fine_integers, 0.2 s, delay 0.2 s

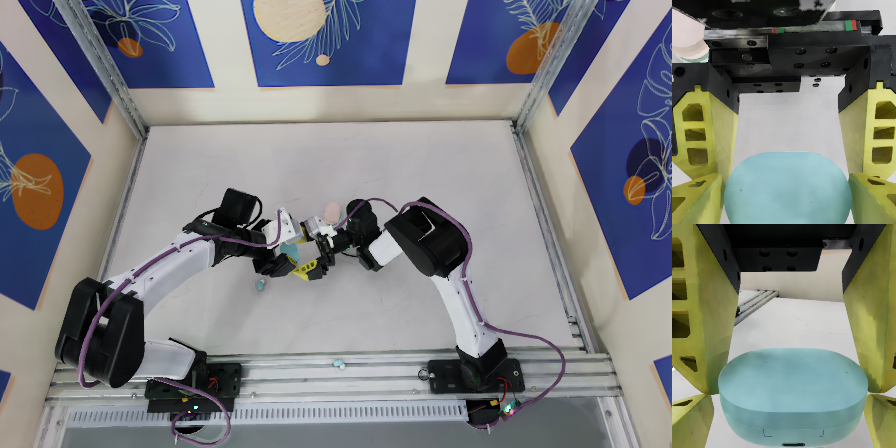R 261 96 86, -33 94 -3, 94 33 -1, 76. L 261 102 111, 21 -62 -75, -95 -33 0, 59. Camera -179 -9 961, 52 0 -86, -2 -100 -1
26063,9639,8617,-9792,-13637,-9365,7606,26051,10154,11116,21271,-15139,7928,5948

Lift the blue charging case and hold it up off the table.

26045,9626,8444,-9910,-13630,-9234,7676,26046,10149,11118,21267,-15138,7926,5329
